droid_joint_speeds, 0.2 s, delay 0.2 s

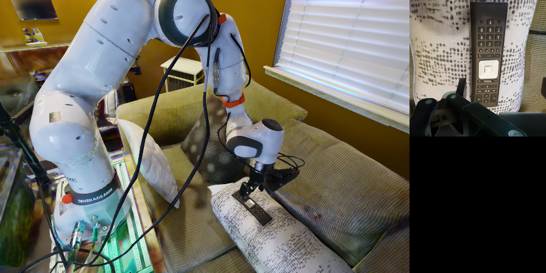R joints 4 43 -12 -123 29 162 -130, 510 -111 248, -3 1 -100, -99 -12 3, 88. Camera 100 -475 919, 37 72 -59, 89 -46 0

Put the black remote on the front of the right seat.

[-0.01, 0.00, 0.00, 0.00, 0.01, 0.00, -0.01, 0.00]
